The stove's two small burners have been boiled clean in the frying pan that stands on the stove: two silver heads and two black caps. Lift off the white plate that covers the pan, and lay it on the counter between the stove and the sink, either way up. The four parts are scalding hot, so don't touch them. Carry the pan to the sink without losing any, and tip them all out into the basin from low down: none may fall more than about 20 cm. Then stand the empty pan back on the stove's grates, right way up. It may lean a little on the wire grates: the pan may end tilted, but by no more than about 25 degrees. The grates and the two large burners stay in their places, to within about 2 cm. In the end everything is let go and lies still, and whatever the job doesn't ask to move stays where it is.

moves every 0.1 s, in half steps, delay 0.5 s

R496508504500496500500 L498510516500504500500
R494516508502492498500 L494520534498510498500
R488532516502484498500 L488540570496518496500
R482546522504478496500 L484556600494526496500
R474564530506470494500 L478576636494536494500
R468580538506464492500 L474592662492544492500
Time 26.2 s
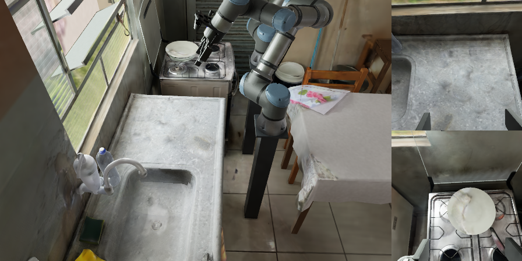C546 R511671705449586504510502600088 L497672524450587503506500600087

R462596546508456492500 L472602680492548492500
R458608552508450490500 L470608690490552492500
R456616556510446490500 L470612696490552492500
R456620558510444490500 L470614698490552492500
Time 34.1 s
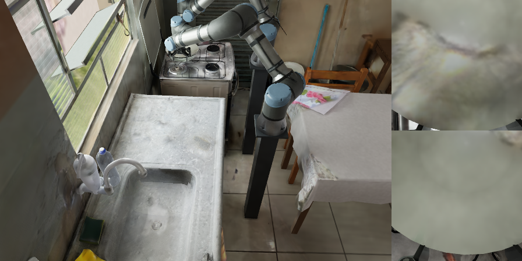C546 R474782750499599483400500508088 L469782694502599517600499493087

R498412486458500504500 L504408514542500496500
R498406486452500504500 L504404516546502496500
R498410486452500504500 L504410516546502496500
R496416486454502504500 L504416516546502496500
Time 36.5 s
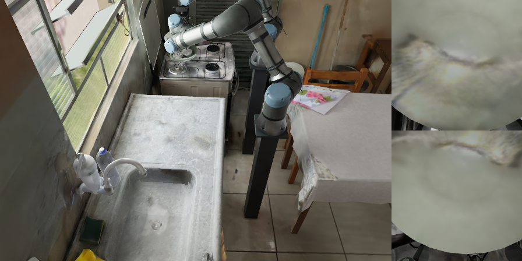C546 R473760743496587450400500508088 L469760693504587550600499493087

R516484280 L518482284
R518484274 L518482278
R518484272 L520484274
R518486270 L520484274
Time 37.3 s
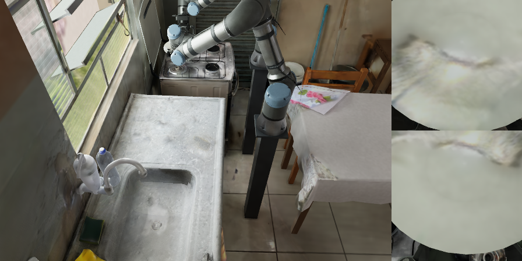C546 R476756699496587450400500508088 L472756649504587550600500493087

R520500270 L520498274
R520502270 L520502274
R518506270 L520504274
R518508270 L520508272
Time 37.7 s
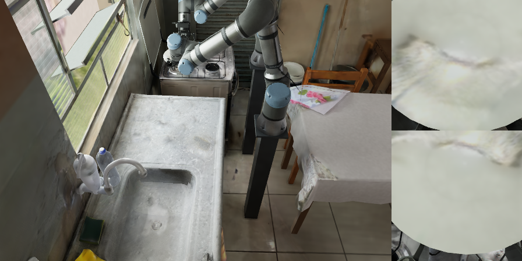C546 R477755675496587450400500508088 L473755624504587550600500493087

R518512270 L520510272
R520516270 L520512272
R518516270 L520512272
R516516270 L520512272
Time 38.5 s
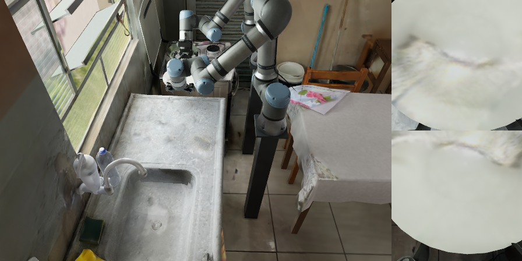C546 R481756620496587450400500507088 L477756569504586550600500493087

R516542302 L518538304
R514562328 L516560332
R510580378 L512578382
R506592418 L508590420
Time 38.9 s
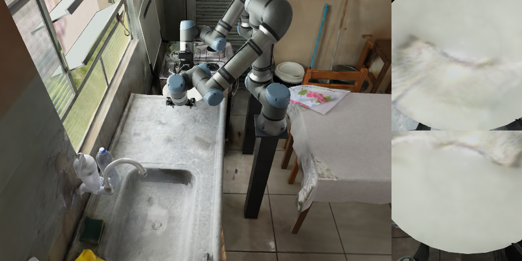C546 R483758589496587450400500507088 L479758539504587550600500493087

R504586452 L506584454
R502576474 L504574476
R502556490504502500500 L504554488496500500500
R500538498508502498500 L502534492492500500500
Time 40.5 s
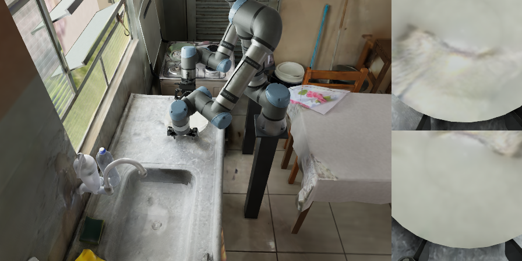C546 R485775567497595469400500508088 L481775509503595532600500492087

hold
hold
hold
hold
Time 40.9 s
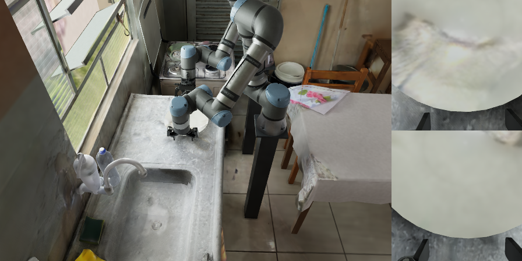C546 R486775569498596474400500508088 L481775507503596527600500492087

hold
R500482500 L500480500500500500460
R500464502 L500460498500500500460
R500424504 L500422496500500500460
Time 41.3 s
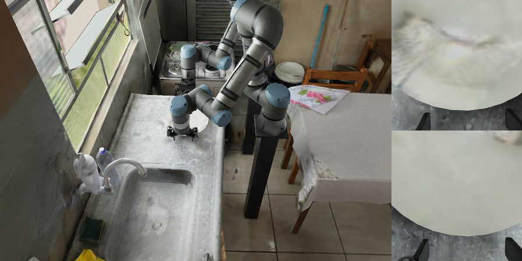C546 R485775570498597474400500508088 L481775507503596526600499492087

R500392504 L500388494
R500360512 L502360506500500502460
R500342520 L504340518500500502466
R502342554 L510362568498502506476
R502348586496500500500 L514390616498502508476
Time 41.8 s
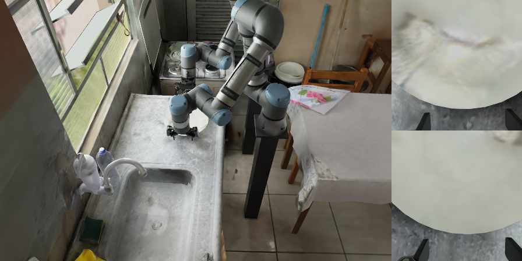C546 R486772570498597475400500508088 L480772507503597526600499492072

R504380630494500500500 L520434662496504512489
R506410666492500500500 L524470694496504514500
R508440694492500500500 L526496712494506514500
R510458710490500500500 L528510722494506516500
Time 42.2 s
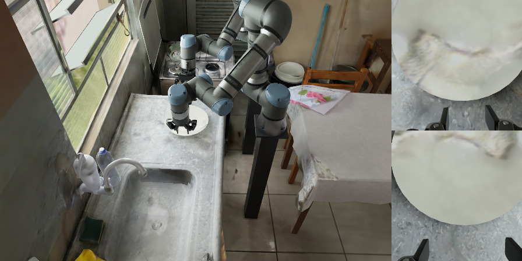C546 R486754573498597475400500508088 L481753509502597526600500492029

R510470718490500500500 L528518726494506516500
R512474720490500500500 L528520728494506516500
R512478722490500500500 L530522728494506516500
R512478722490500500500 L530522730496506514500
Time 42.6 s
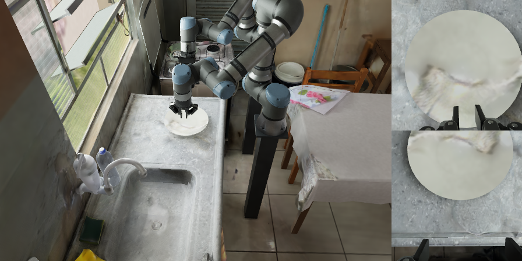C546 R486741591498596472400500508088 L483747530497597523599505490023

R512478722490500500500 L530522728494506514500
R512478722490500500500 L530524728496504514500
R512478722492500500500 L530524728494504514500
R512478722492502502500 L530526730494504514500
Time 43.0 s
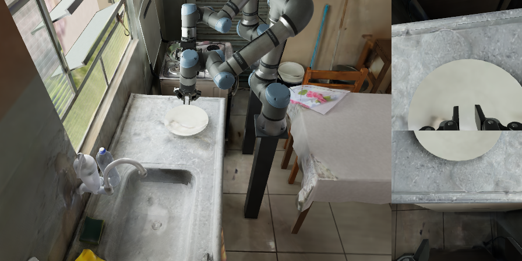C546 R487737617498595468400500508088 L485749558491597521599512488023

R512478724492502502500 L530524730494506516500
R512478724490502502500 L528524730494506516500
R512478724490500500500 L528524730494506516500
R512476724490500500500 L530524730494506516500
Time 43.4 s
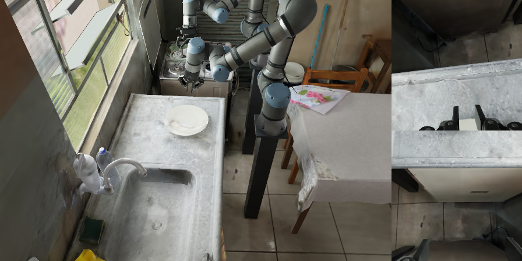C546 R488735641498594465400500508088 L488751581486597519598517486023

R510474722490500500500 L530524730494506516500
R510476722490500500500 L530524730494506516500
R510478724490500502500 L528524730496506514500
R510478724490500502500 L528526730496504514500
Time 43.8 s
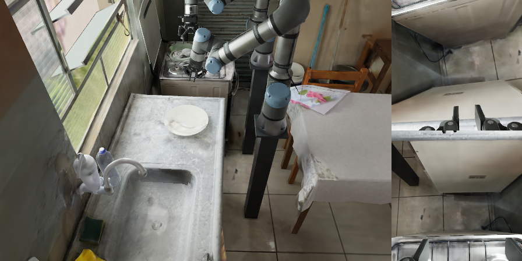C546 R489732671497592461400500508088 L491754612480597516596523482023

R510478724490500502500 L528526730494504514500
R510478724490500500500 L528526730494504516500
R510478726490500500500 L530526730494506516500
R510478726490500500500 L530526728494506516500
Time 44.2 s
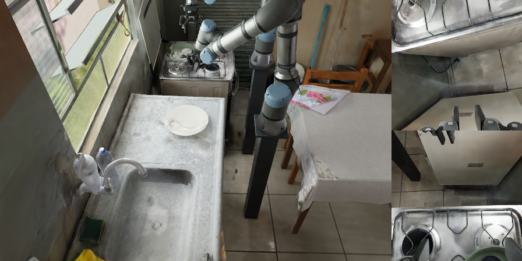C546 R490729697497591458400500508088 L494757639474595514594529479023

R510478726490500500500 L530526728494506514500
R510478724490502502500 L530528726494506514500
R510482706490502502500 L528526710494504514500
R510484690492502502500 L526526692494504512500
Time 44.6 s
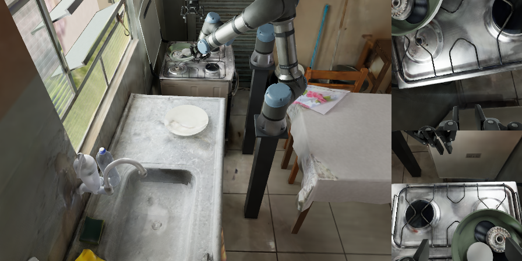C546 R491726724497589454400500508088 L497759667468594513591534477023

R508488652494500500500 L520522654494504510500
R506492620 L516518620496502508500
R504496580 L512514578496502504500
R502498548 L508510546
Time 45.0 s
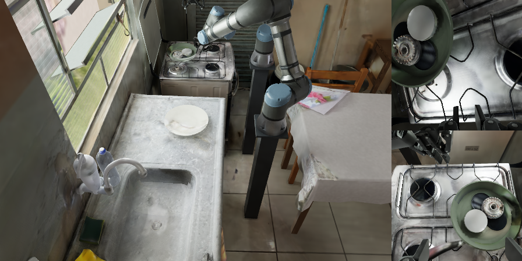C546 R492724747497587451400500508088 L499761691463592512589539474023

R500500526 L504508524
R500502514 L502508510
R498502508 L502508504
R498504504 L502506500
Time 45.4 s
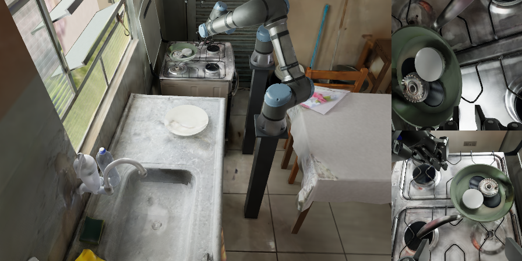C546 R493722766496586449400500508088 L502763710459591511586542473023

R498502504 L500504498
hold
hold
hold
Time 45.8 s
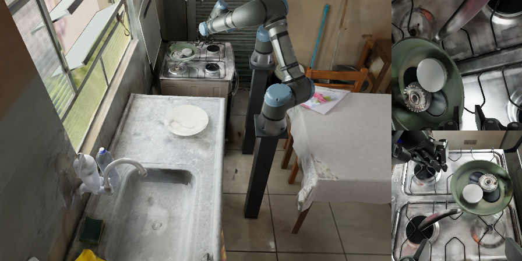C546 R493722768497586449400501508088 L502764712459591510586542472023

hold
hold
hold
hold
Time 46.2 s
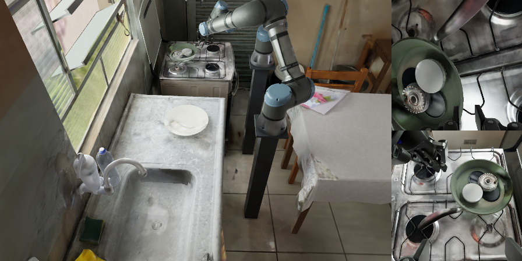C546 R493722768497586449400501508088 L502764712459591510586542472023

hold
L500496502
L492514504
L484532504502500498500
L472558506
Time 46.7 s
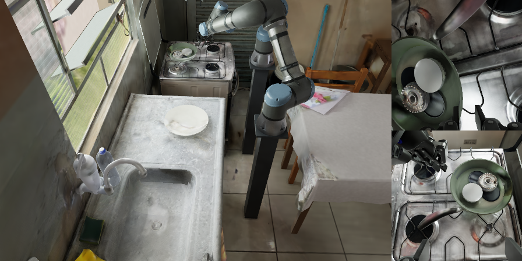C546 R493722768497586449400501508088 L502764712459591510586542472023

L462584508504500496500
L460590508
L460592508
L464582508
L470574508
L478554506
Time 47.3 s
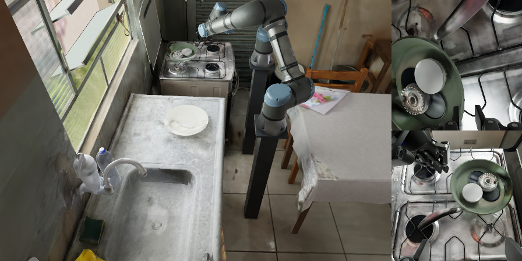C546 R493722768497586449400501508088 L500768712460591511587542472023

L486538504
L492524502
L496516500
L500510500
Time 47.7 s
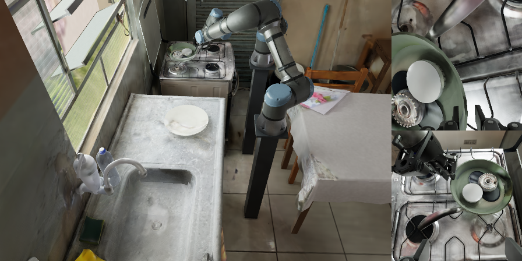C546 R493722768497586449400501508088 L495779713461591512587541473023

L500504500
hold
hold
L502496500
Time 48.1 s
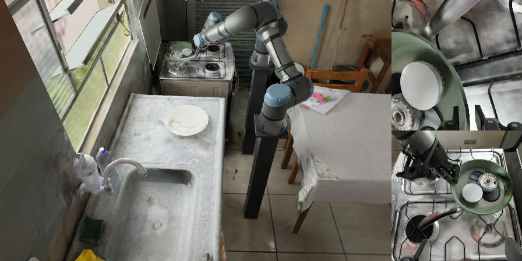C546 R493722768497586449400501508088 L494782714461591512587541473023

L502496500
L502496500
L502496500
L502496500
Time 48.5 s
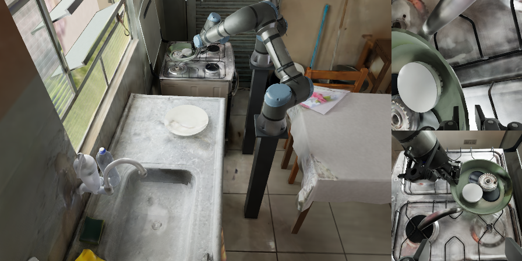C546 R493722768497586449400501508088 L494783714461591512587541473023

L500496500
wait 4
L500500500500500500477
L500500500500500500477
L500500500500500500477
hold
L500500500500500500492
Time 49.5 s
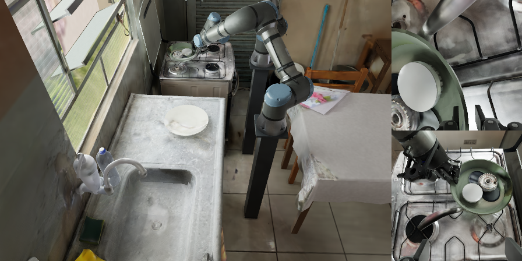C546 R493722768497586449400501508088 L494783714461591512587541473023

L500500500500500500494
L502488500500500500494
L502476498500500500494
L506454490
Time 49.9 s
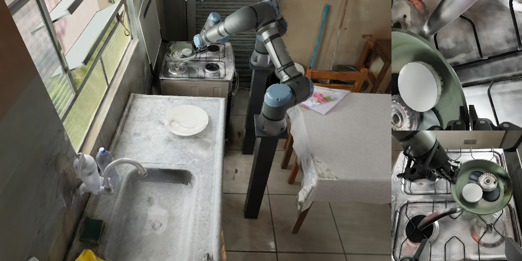C546 R493722768497586449400501508088 L494782714461591512587541473006

L512432484
L516414472500500498493
L518400462
L516400458500500494493
L512406456500500494493
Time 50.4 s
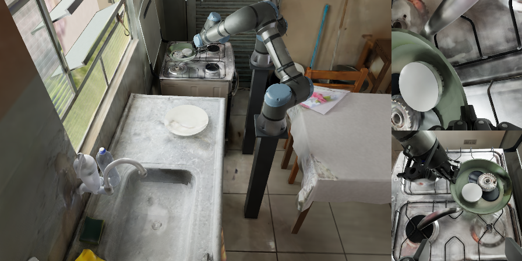C546 R493722768497586449400501508088 L494781713461591512587541473006

L508422462500500494493
L506438468
L504458478
L502472488
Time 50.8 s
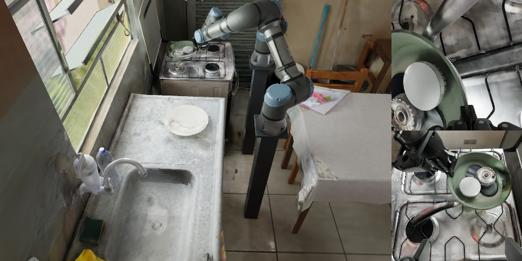C546 R493722768497586449400501508088 L496771710462592511587540473006

L500484494
L498490498
L498494500
L498496500
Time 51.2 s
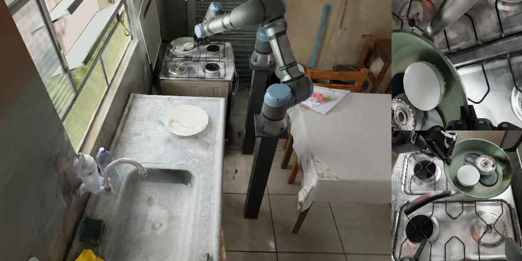C546 R493722768497586449400501508088 L497763706464593511588538473006

L498496500
hold
hold
hold
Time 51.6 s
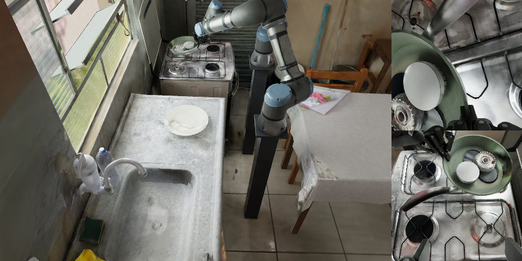C546 R493722768497586449400501508088 L497761705464593511589537473006

hold
hold
L498498484500504498493
L496494468500508498493
L494488434500516498493
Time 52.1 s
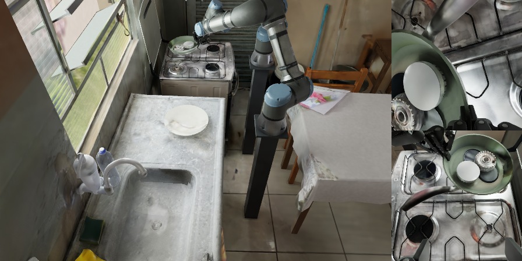C546 R493722768497586449400501508088 L497761705464593511588538473006

L492484406500522500493
L488476368500530500493
L484472338500536502493
L482468312502542502493
L482464294502546502493
L482462282502550502493
L482462278502550502493
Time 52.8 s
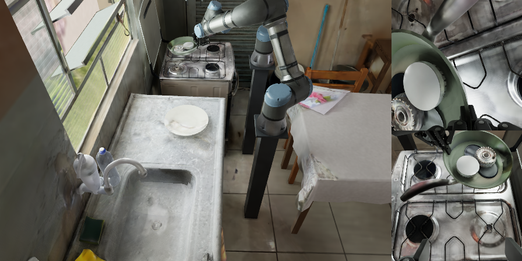C546 R493722768497586449400501508088 L496759694466593514586537465006

L482462276502552502493
L482464274502552502493
L480466274502552502493
L478468274502552502493
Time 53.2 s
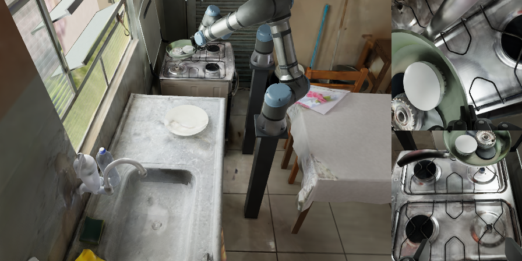C546 R493722768497586449400501508088 L493755674468593520579538452006

L476472274500550500493
L474474274500550500493
L470478276500550500493
L468482276502550500493
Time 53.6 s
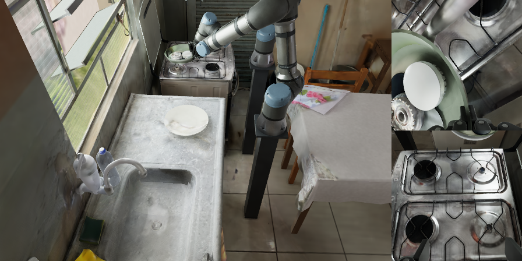C546 R493722768497586449400501508088 L490749643473592528565539435006

L464486276502550500493
L462488276502550500493
L458492276502550500493
L456494276502550500493
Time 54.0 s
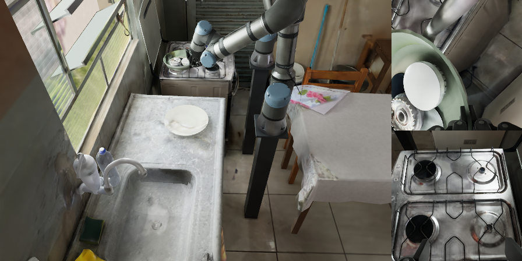C546 R493722768497586449400501508088 L486746616479592533550539422006

L452494276502548500493
L450496276502548500493
L450498276502548500493
L450500276502548498493
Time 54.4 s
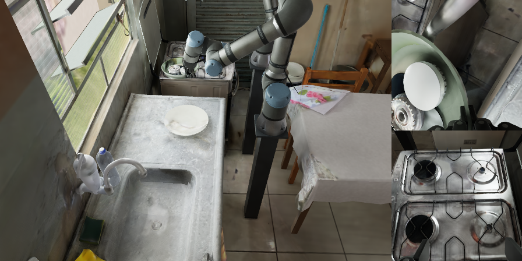C546 R493722768497586449400501508088 L481744588487592536532539414006

L450500274502548498493
L450500274502548498493
L450500274500548498493
L452502272500546500493
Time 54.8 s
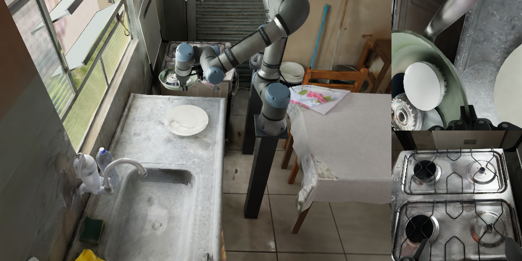C546 R493722768497586449400501508088 L475744561494592538514539409006

L454502272496542500493
L456502272494540500493
L460500270490534500493
L462500270488530502493
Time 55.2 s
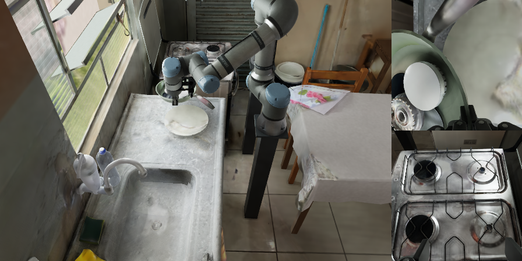C546 R493722768497586449400501508088 L469743538501592539498539408006

L466500268484526504493
L468500268480522504493
L472500268476516506493
L474500268474512506493
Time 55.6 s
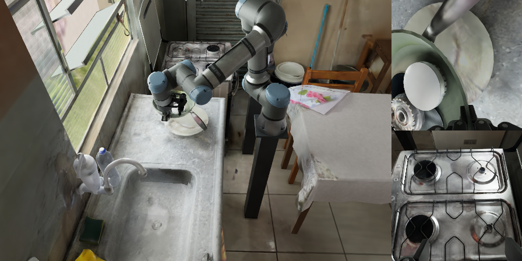C546 R493722768497586449400501508088 L463743507507593535480536409006

L478500274472508508493
L482498282470504508493
L484500306472502508493
L488500330476502508493
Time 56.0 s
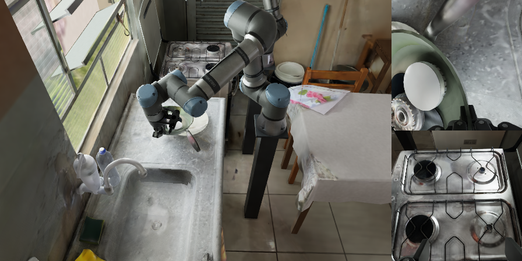C546 R493722768497586449400501508088 L459743479508596527471528408006

L490500368480500506493
L494502398486500504493
L496502434490500502493
L498504460
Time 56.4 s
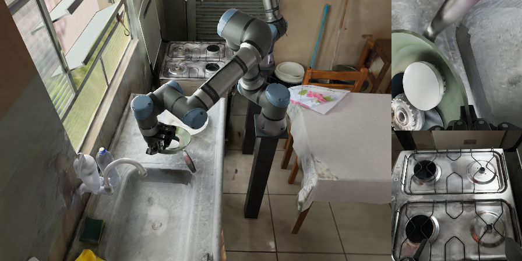C546 R493722768497586449400501508088 L456742453505599515468515407006

L498504480
L500504490
L500506496
L500504498
